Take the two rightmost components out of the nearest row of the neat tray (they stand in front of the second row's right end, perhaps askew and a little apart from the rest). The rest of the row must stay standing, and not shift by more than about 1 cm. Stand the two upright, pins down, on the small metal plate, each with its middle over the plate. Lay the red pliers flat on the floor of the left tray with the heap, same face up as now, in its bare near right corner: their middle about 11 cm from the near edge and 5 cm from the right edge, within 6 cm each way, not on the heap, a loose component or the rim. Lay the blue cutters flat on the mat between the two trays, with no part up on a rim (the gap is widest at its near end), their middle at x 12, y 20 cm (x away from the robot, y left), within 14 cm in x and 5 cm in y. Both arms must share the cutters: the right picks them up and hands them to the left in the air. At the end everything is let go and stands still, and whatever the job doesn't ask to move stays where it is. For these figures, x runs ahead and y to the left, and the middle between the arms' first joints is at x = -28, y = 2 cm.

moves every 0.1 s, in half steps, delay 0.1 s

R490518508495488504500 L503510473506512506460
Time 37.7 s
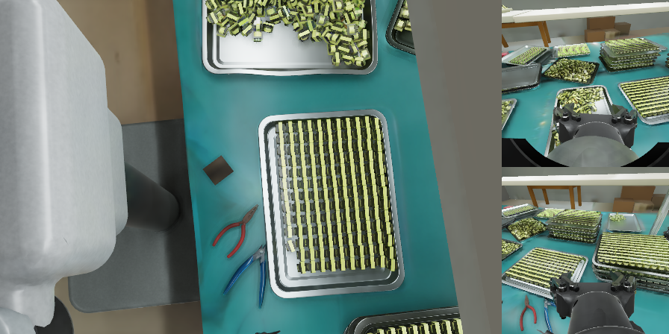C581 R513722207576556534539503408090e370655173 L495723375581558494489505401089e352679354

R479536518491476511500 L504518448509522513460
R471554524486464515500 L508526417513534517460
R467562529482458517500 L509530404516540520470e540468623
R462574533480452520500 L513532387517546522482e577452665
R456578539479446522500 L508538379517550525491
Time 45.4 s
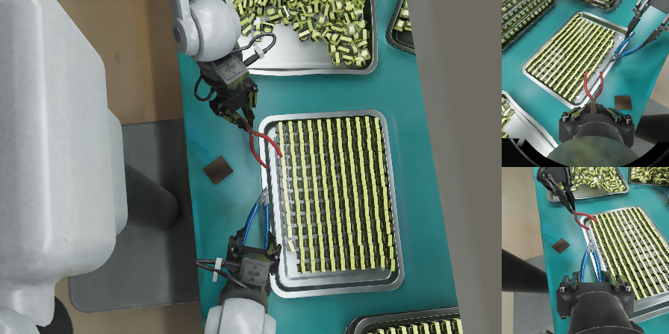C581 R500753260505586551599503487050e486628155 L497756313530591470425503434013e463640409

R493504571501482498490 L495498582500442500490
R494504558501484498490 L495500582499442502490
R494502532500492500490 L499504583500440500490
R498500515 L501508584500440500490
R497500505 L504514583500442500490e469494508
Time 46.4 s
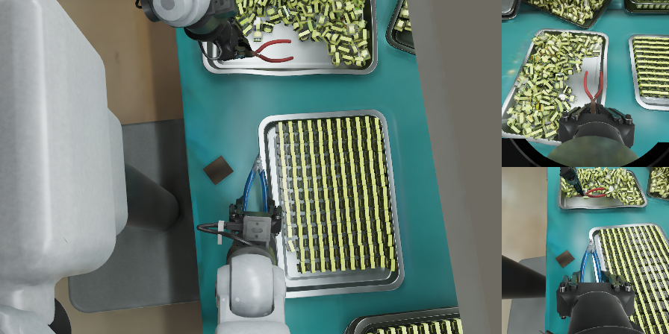C581 R500754273500586551600501499050e501630167 L496761354541591509516503401013e441639417

Re506490506 L507506523500488500490
L505500510
L504498500
hold
hold
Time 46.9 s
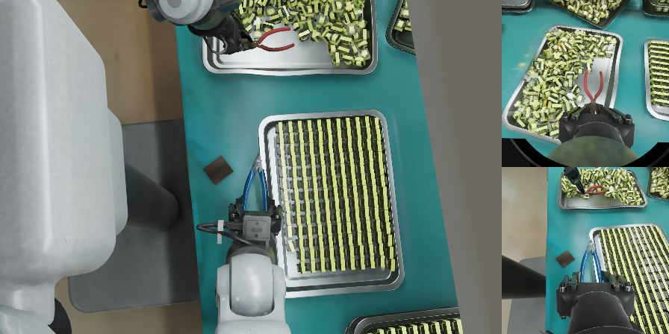C581 R499754274499586551600502499050e501629168 L497762358540591513524503403013e443639417

L501518498
L502536497501502498490
L497542498
L496536500499502502490
L498530499e545496486
L499526502e548494483
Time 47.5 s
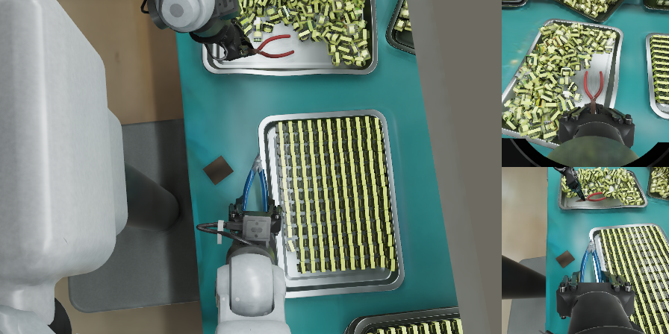C581 R499754274499586551600502499050e502629168 L497770357540591512523502403013e449641415

L502518504
L500514504
L497508501
L498504499e516498494
Le515496495
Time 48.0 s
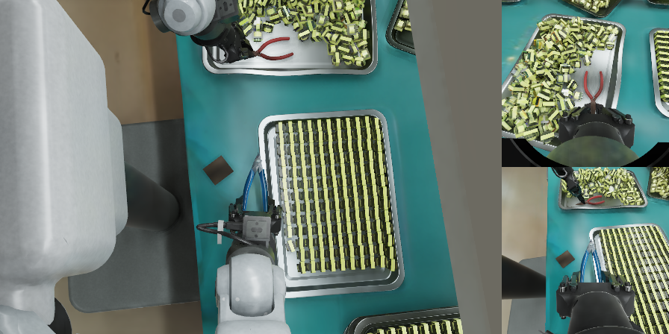C581 R499754274499586551600502499050e502629168 L497773357540591512523502403013e455641413

hold
hold
hold
L502500501501500498514
L500500500501500498513
L498502499502502501511
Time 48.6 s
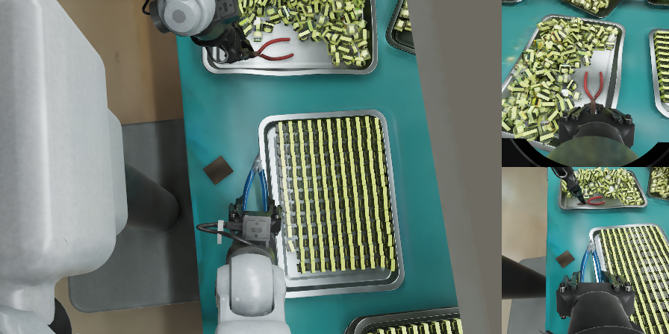C581 R499754274499586551600502499050e502629168 L498773357541590512523502403018e456640413

L496502500
hold
hold
hold
L489474498
L477448495
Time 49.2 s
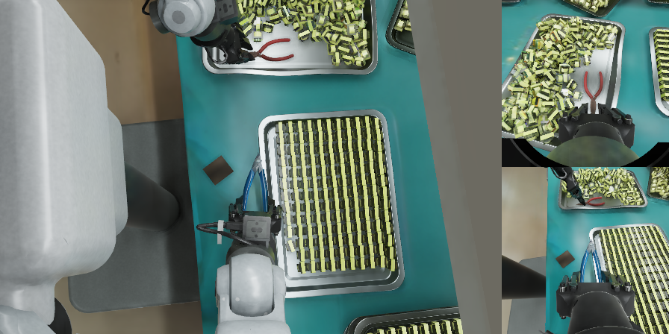C581 R499754274499586551600502499050e502629168 L497773358540591512522503403025e456639413

L469424478499508502500
L467410462499518502500
L484424443499538502500
L496446429500554504500
L511466431502558504500
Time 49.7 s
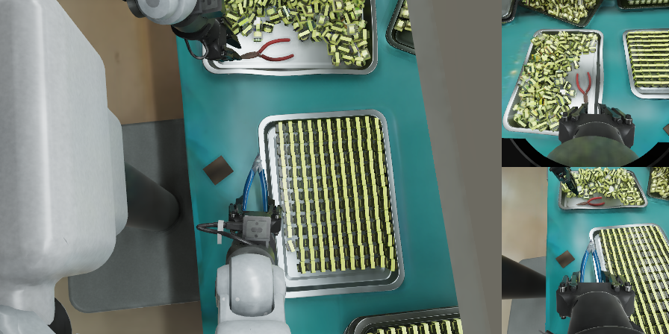C581 R499754274499586551600502499050e502629168 L491756350540592505502504400025e446631416

L517476433502558504500
L518484435502560504500
L521484437503560502500
L524484437503558502500
L525484435502558504500
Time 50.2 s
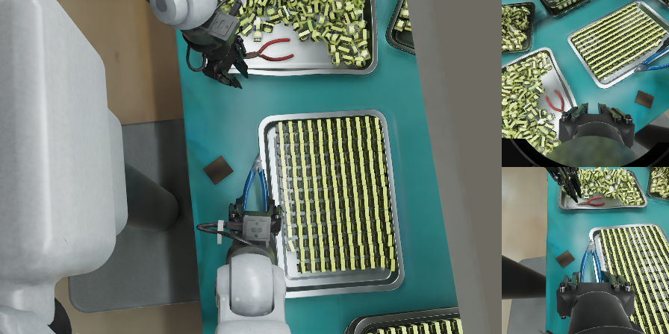C581 R499754274499586551600502499050e502629168 L494751332533593486450505414025e459623410

L525486438505558503500
L527486439505558503500
L523486434503560502500
L525486435503558502500
L521488430505556503500e582448401
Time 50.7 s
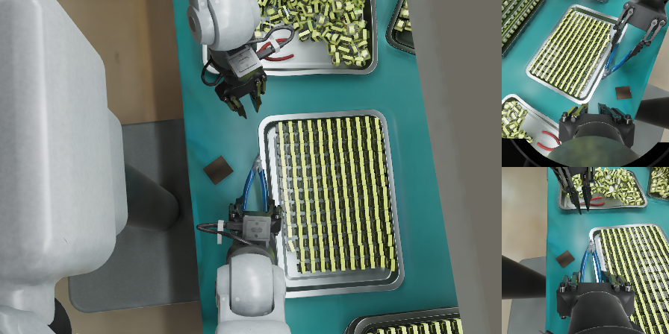C581 R499754274499586551600502499050e502629168 L498748315518595474412503452025e479614396

L523490427504556500500e580448385
L517494428504550500500
L512500432504542500500
L506502438503534499500
L503504447503526499500e533494429
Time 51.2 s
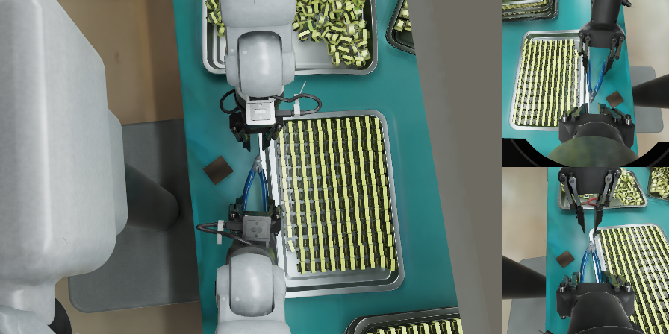C581 R499754274499586551600502499050e502629168 L501746297504596473400502495025e495605372

L502502471503512499500e519494455
L503500488
hold
hold
hold
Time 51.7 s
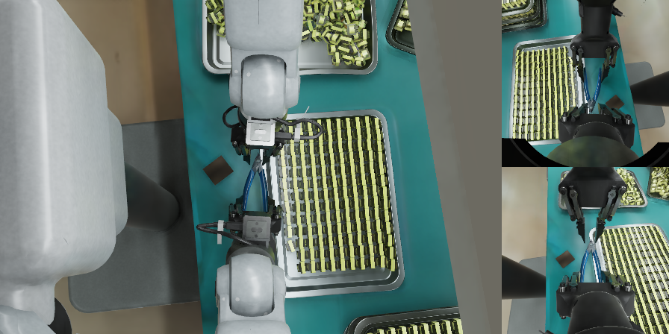C581 R499754274499586551600502499050e502629168 L501747292502597474400503503025e499605364

L502514494500500500527
L503528488500500500527
L499532487500500500519
L500528488500500500505
L499524490
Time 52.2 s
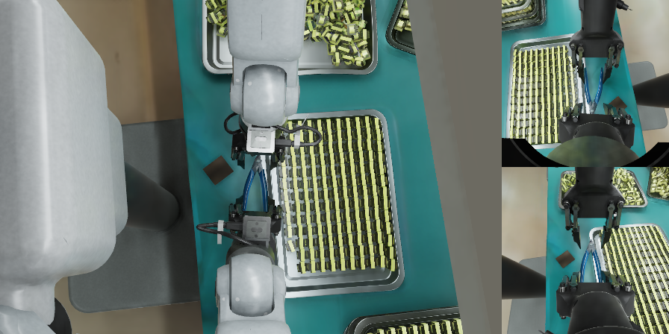C581 R499754274499586551600502499050e502629168 L501752290502597475400503503051e501609362

L501522491
L500518493e505524503
L499514494e503522507
L499506497
hold
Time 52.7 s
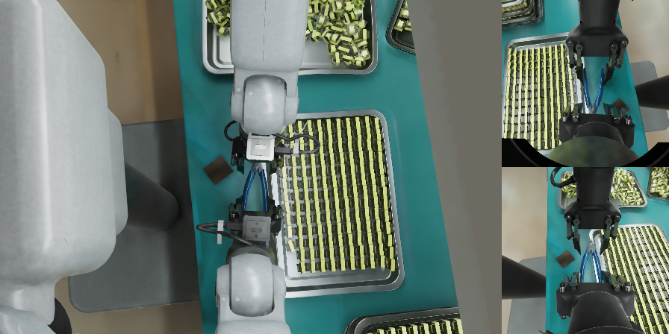C581 R499754274499586551600502499050e502629168 L501756289502597475400503503051e503614361

hold
hold
L500500500500498500460
L500500500500498500460
L498500499499500502467
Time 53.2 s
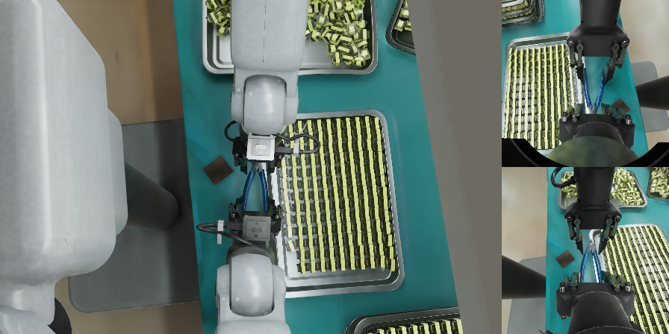C581 R499754274499586551600502499050e502629168 L502756289502597475400503502037e503614361

L498500499500500500476
L500500500500500500476
L500500500500500500476
hold
hold
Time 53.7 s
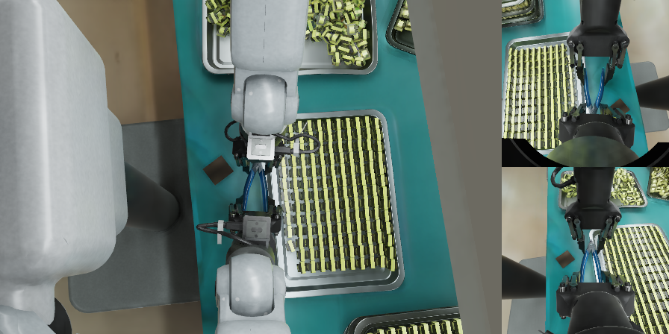C581 R499754274499586551600502499050e502629168 L502756289502597475400503502032e503614362

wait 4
R501500498500500500523
R501500498500500500523
R501500498500500500520
R500500500500500500506
hold
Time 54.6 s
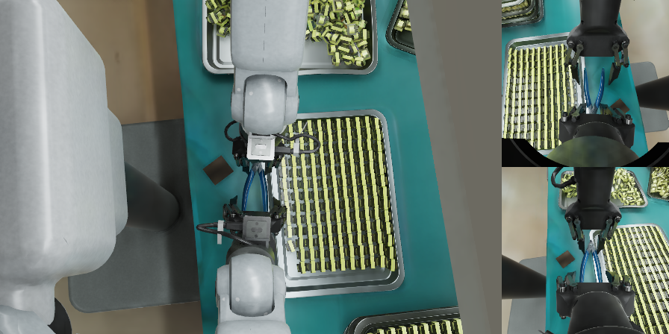C581 R499754274499586551600502499071e501628168 L501756289502597474400503502032e503614362

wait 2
R505482484498498499500
R509462468496494500500
R535478449486484496500 L502500527
R561502437478474493500 L502500553500504500490
R578522429469466492500 L507500575500522500490
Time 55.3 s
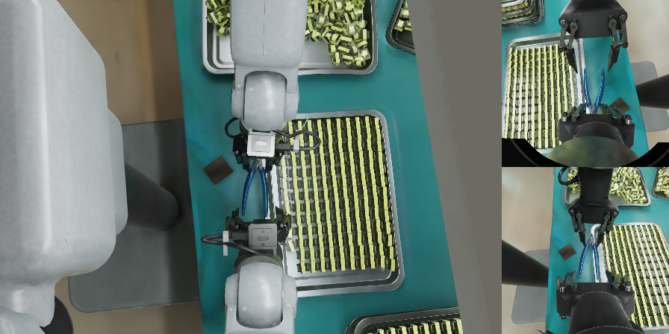C581 R502750266495589546600502508071e499622167 L502756291502597474400503504032e502613363

R583530429468464491500 L508498576500538500490
R571536441472468492500 L518498576503546499490e482474521
R557542451477474495500e543480570 L519498567503552499490e485484519
R530546472485484498500e537500554 L522498554500554500490
R513546487492494497500 L523496550500554500490
